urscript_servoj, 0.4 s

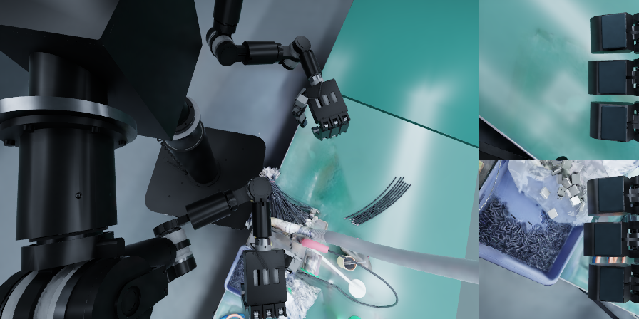R joints 105 -89 -107 -66 96 -111 -92, 365 -424 156, -8 4 -100, 42 91 0, 27, tips -111 -67 130, -98 -99 127, -75 -117 128, -52 -136 120. L joints -87 -109 -139 94 -65 -88 -64, 444 116 146, 0 12 -99, 92 -40 -4, 27, tips -111 68 129, -98 99 127, -75 119 127, -51 136 119. Torso joints 86. Base. Camera 253 -312 920, -6 31 -95, 98 19 0
servoj([1.8337, -1.5565, -1.8629, -1.1461, 1.6819, -1.9460, -1.6133]) # right
rq_move(195) # right
set_thumb([-0.111, -0.067, 0.130]) # right
set_index([-0.098, -0.099, 0.127]) # right
set_middle([-0.075, -0.117, 0.128]) # right
set_ring([-0.052, -0.136, 0.120]) # right
servoj([-1.5271, -1.9030, -2.4341, 1.6425, -1.1290, -1.5303, -1.1182]) # left
rq_move(196) # left
set_thumb([-0.111, 0.068, 0.129]) # left
set_index([-0.098, 0.099, 0.127]) # left
set_middle([-0.075, 0.119, 0.127]) # left
set_ring([-0.051, 0.136, 0.119]) # left
set_torso([0.086])
set_base([0.000, 0.000, 0.0000])

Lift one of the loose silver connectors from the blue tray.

servoj([1.8336, -1.5569, -1.8638, -1.1457, 1.6856, -1.9454, -1.6133]) # right
rq_move(197) # right
servoj([-1.5271, -1.9033, -2.4352, 1.6425, -1.1262, -1.5303, -1.1182]) # left
rq_move(197) # left
set_thumb([-0.111, 0.068, 0.130]) # left
set_index([-0.097, 0.098, 0.126]) # left
set_middle([-0.075, 0.118, 0.127]) # left
set_ring([-0.051, 0.135, 0.119]) # left
set_torso([0.062])
set_base([0.000, 0.000, 0.0007])
